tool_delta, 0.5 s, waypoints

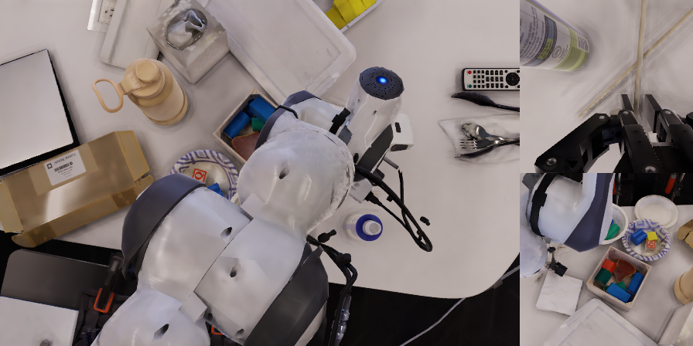R 183 1147 80, -1 93 -38, -74 24 62, 19. Camera 1177, 0 100 8, 100 0 0

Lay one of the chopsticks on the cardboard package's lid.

R500500500500500500481
